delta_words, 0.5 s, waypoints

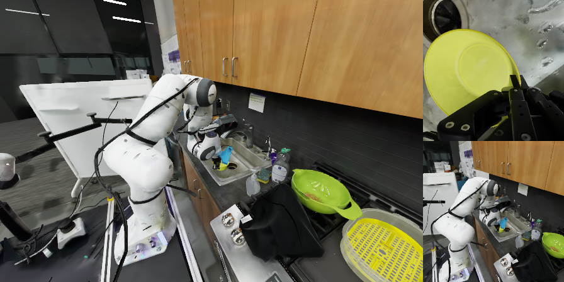R 22 694 865, 11 95 29, -37 31 -88, 4. Camera 760, -2 47 88, 100 4 0

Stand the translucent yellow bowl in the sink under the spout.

R right 6 down 26 away 4 tipaway 1 cw 1 tipright 1 close 4
